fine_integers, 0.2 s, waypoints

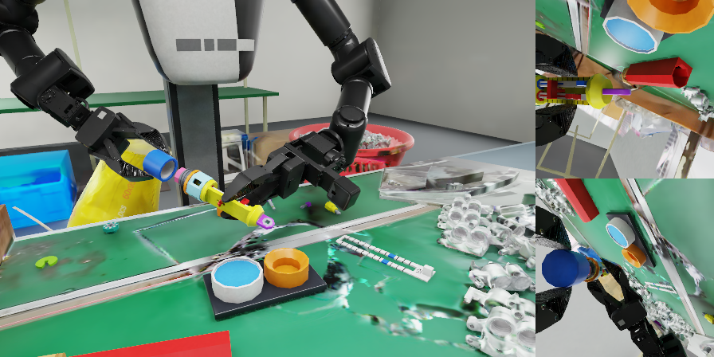R 243 -167 191, 75 58 -33, -22 69 69, 46. L 365 -79 141, 33 -93 -16, 40 -1 91, 33. Camera 835 -222 366, -85 39 -34, 42 91 -2
24255,-16666,19135,1670,20311,9721,4592,36513,-7892,14058,16167,6178,-298,3284

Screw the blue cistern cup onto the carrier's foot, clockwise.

24099,-16388,19284,-6545,18183,4240,2986,36461,-7937,14068,16221,6114,-235,1656
